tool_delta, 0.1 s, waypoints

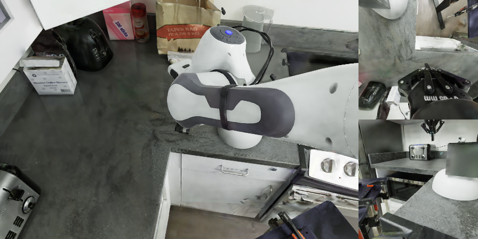R -1 643 427, -26 97 2, -11 -1 -99, 0. Camera 836, 0 81 58, 100 0 0

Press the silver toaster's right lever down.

R455538502502499502500
